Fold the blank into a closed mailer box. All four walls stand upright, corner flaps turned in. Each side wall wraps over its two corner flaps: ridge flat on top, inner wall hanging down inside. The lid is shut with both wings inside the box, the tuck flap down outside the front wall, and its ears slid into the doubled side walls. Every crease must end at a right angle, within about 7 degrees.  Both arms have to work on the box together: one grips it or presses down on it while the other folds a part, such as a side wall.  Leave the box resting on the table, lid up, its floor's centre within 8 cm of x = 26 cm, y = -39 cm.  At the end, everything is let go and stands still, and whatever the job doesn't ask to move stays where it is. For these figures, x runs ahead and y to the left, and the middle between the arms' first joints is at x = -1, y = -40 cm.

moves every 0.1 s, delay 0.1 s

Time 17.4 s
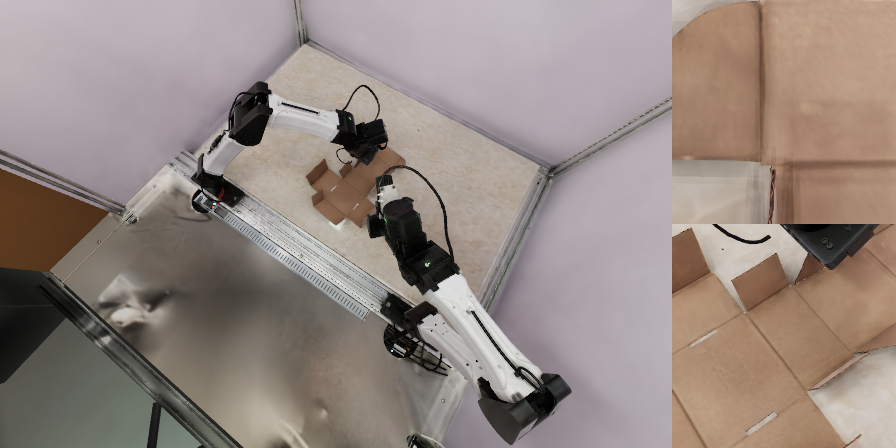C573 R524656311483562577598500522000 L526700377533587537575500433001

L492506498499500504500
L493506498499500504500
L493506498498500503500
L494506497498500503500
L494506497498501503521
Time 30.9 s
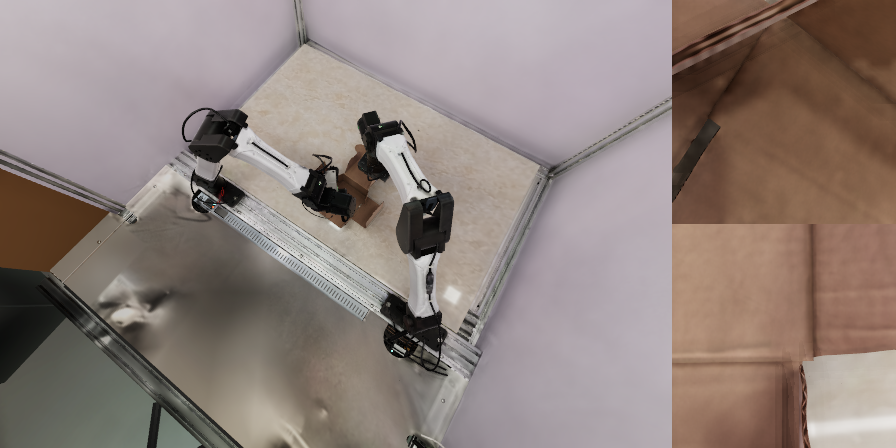C573 R532690348515598510579494439001 L503705334535585540593465493000

R498502508502504500500 L490510504500500506500
R499502508502504500500 L490510504500500506500
R498502508503504500500 L490510504500500506500
R498501508503503501500 L490510504500500506500
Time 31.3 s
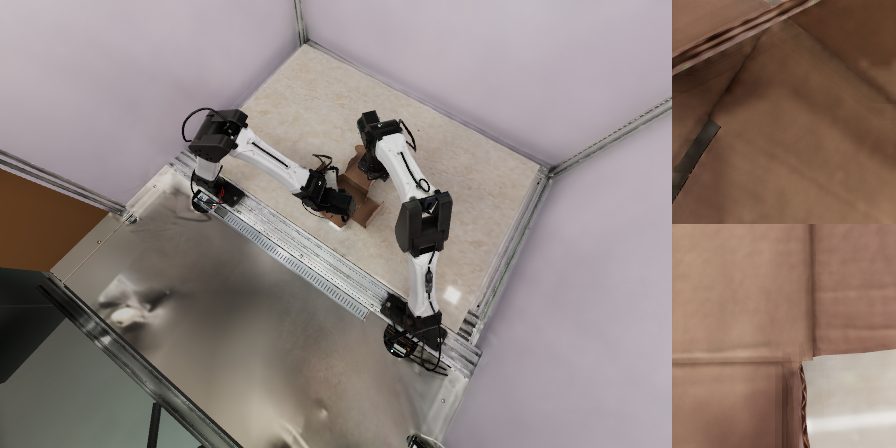C573 R532690348515599508579493439001 L503705334535585540593464493000

R499501508504503501500 L490510504500500506500
R498500508504503501500 L490510504500500506500
R498500507504502501500 L490510504500500506500
R499500506503502501500 L490510504500500506500
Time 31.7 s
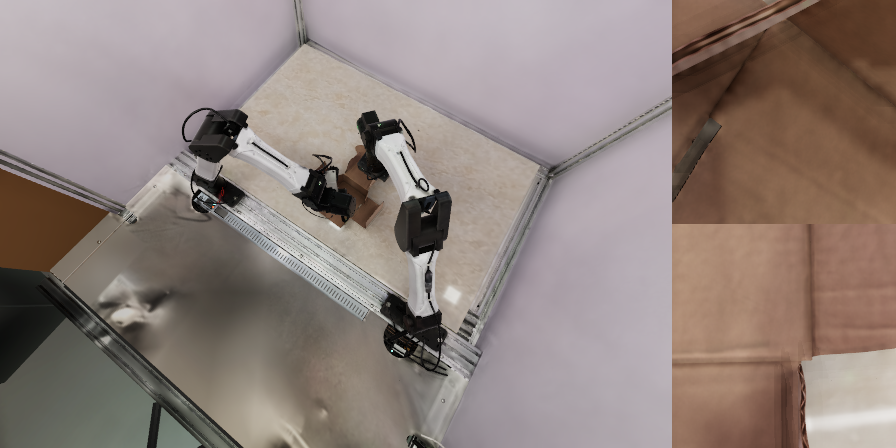C573 R532690348515599507578492438001 L503705334535585540593465493000

R499500506503501501500 L490510504500500506500
R498500505 L490510503500500506500
R498500504 L490510503500500506500
R498500504 L490510504500500506500
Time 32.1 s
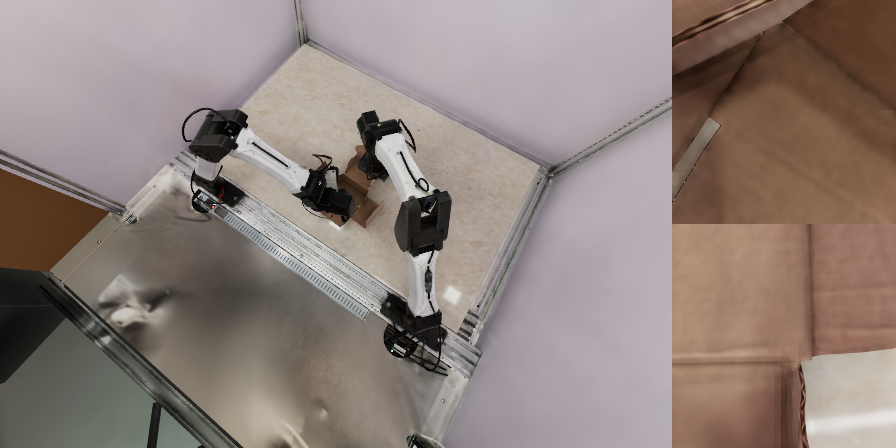C573 R532690348516598508578493438001 L503705334535585540593465493000

R498500504 L490510504500500506500
R499500504 L490510503499500506500
R499500503 L490510503499500506500
R499500502 L490510502499500506500
L491509502499500506500
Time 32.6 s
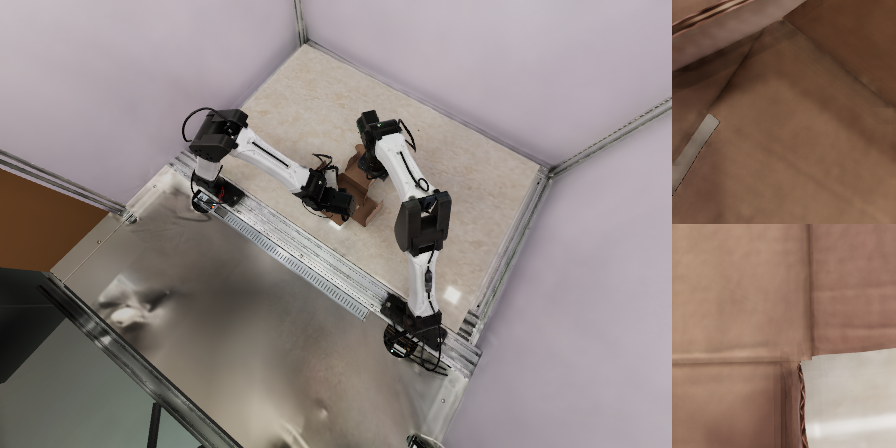C573 R532690349515598509577494437001 L503705335535585540593465493000

L491509501499500506500
L491509501499500506500
L491509500499500506500
L491509500499500506500
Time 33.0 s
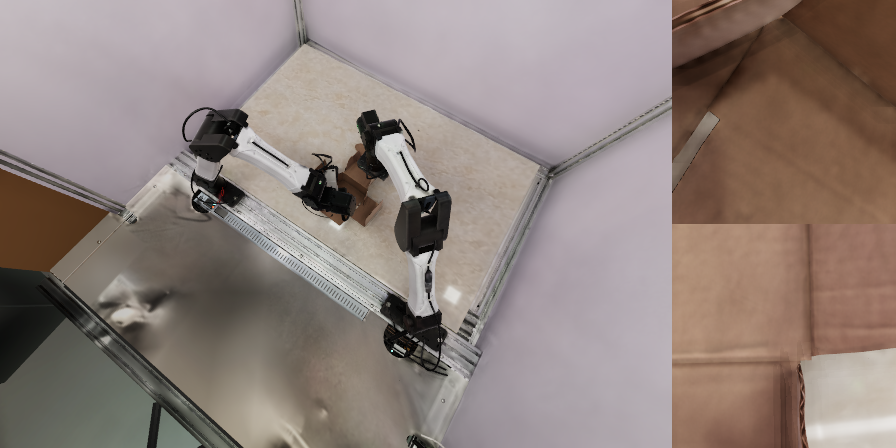C573 R532690350515598510577494437001 L502705336534585541594465494000

L491509500499500505500
L492509500499501505500
R500500498499500500521 L492509499499501505500
R500500498499500500521 L492509499499501505500
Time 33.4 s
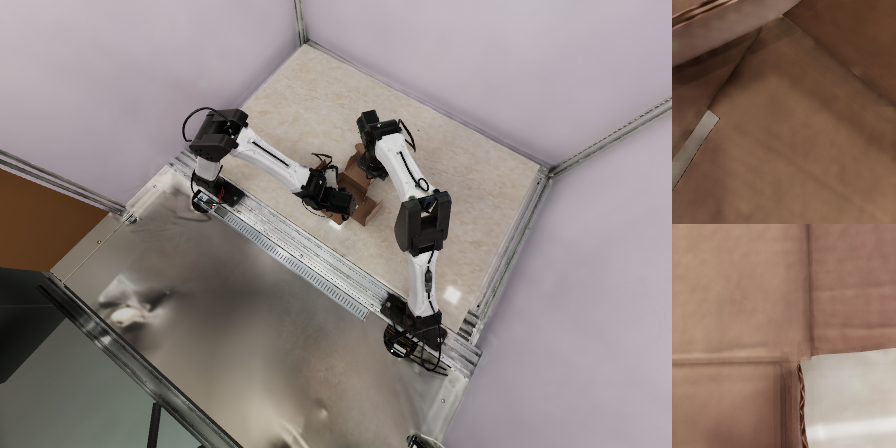C573 R532690350515598510577495437003 L502705336534585541594465494000

R501500497499499499517 L492508499499501505500
R504500493497498497500 L492508499499501505500
R505500492496498497500 L492508499499501505500
R505500492496498497500 L492508499499501505500
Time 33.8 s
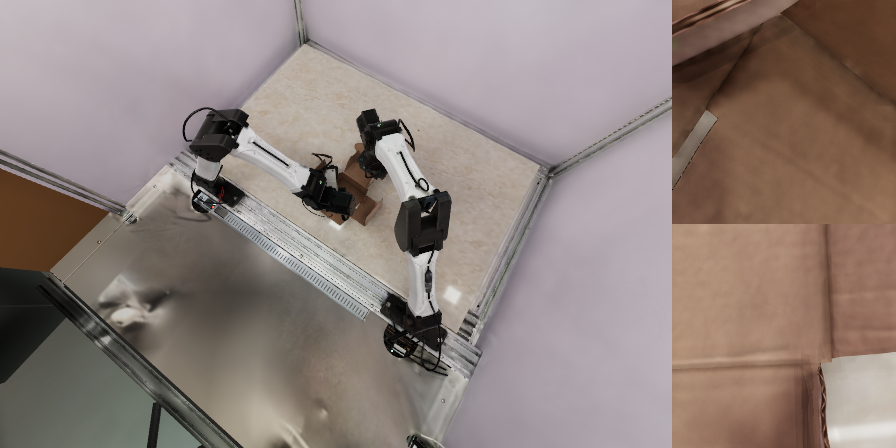C573 R531690352513598513577498436021 L502705336534585541594465494000

R504500493497498497522 L492508499499501505500
R504500495498499498522 L492508499499501505500
R503500496498499498514 L492508499499501505500
R503500497 L492508499499500505500
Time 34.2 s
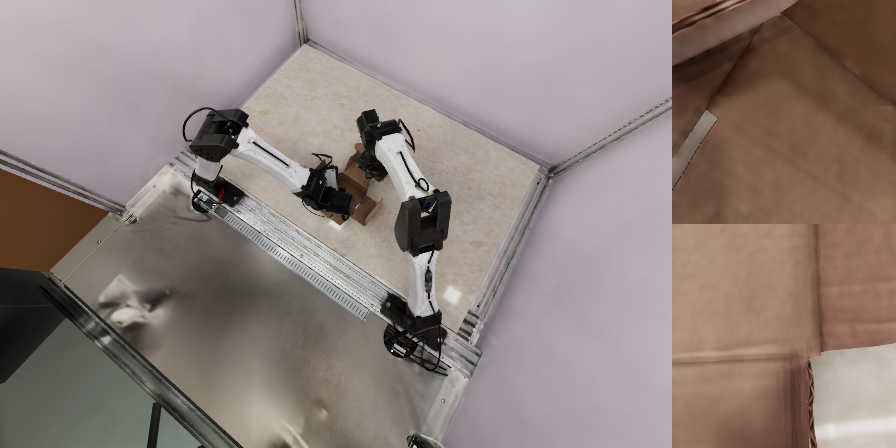C573 R531690351513599511577497436041 L502705336534585541594465494000

R502499498 L492508499499501505500
L492508499499501505500
R501489502504500498500 L491494496499501505500
R501479503508500496500 L491480492499501505500
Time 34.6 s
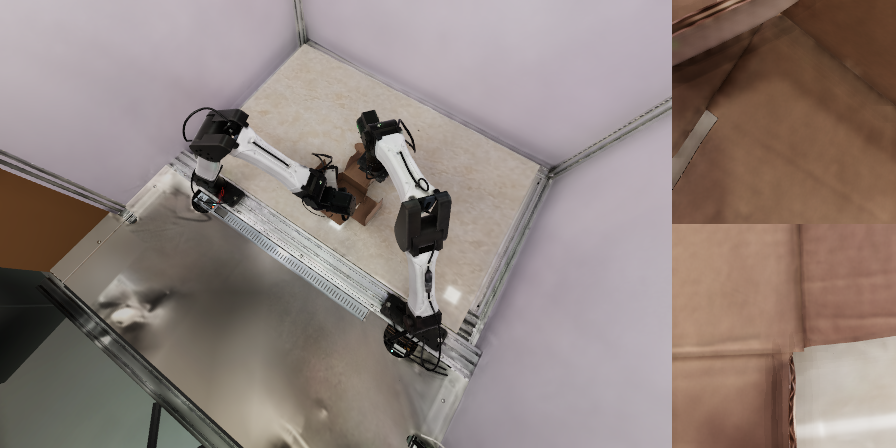C573 R532690350515598509577494436042 L502705336534585541594465494000

R500469503511500495500 L490467489499501505500
R499460504514500495500 L490454485499501504500
R499454506516501496506 L489447496498508500514
R501455507516502496506 L485444506496516496508
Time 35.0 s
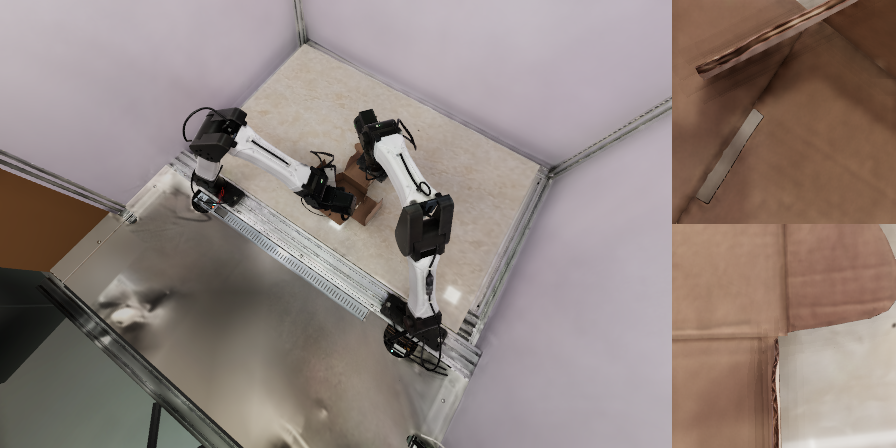C573 R532684348520597515578493438042 L499703336527587541596473494001

R502467493518500499488 L480445514494521494511
R501479478519498503485 L482447518494524493500
R499485472519497506489 L494455515495522491500
R494478479524495509483 L495462512495523492507
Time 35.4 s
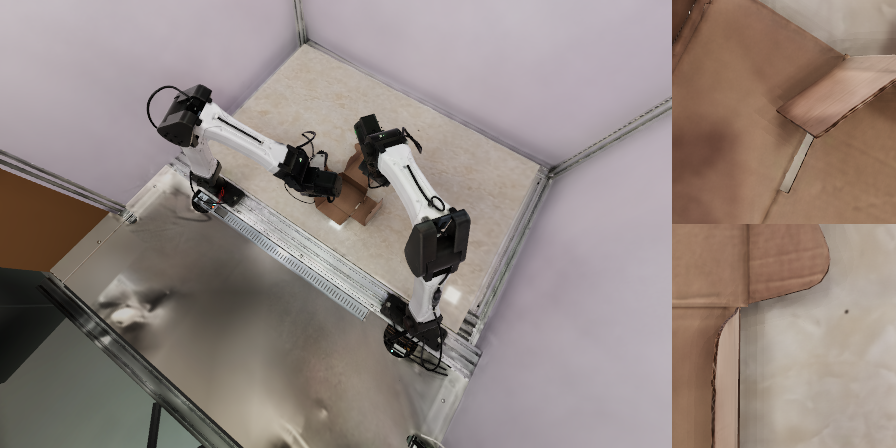C573 R534678340523595523579496439033 L489692341531589533595474482012

R490477488527494511484 L493465510496524493507
R490485488524493510489 L494466509496523493500
R489486484523492510483 L498469511497522494510
R488484483524492511483 L501476511498521497510
